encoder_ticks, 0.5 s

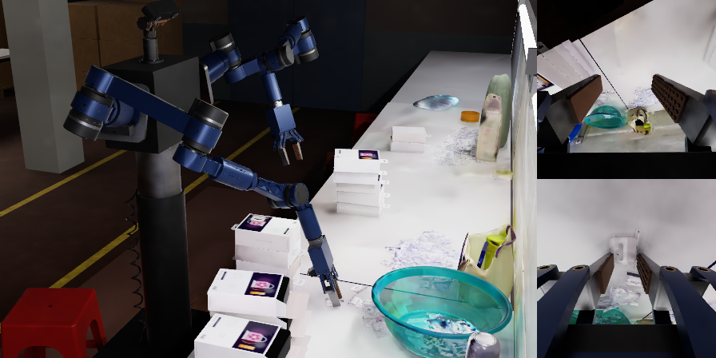R joints -21 82 -55 -118 -50 64, 589 -153 18, 34 4 -94, -14 99 0, 31. L joints -17 40 -119 93 -70 -70, 351 170 303, 35 -13 -93, 34 94 0, 61. Camera 934 -1679 946, -32 88 -34, 94 34 0
1810,2976,1420,709,1481,2775,31,1853,2498,691,3106,1252,1256,61

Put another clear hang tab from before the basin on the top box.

1837,2950,1380,729,1464,2781,27,1853,2498,691,3106,1252,1256,59
